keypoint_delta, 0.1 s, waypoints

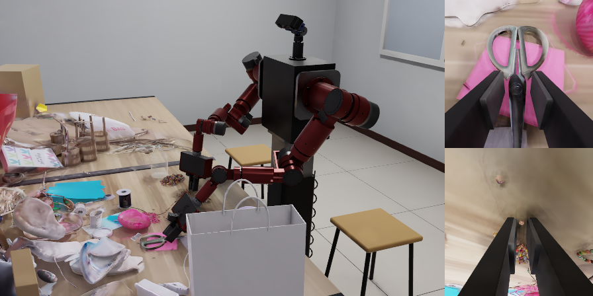R -127 841 1802, -11 98 -14, 77 0 -64, 11. L -187 836 1395, -64 73 -24, -35 0 94, 29. Camera 857, 0 34 94, 100 0 0

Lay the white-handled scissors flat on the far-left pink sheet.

R500501499504499498497500504 L500499500498499504501500496
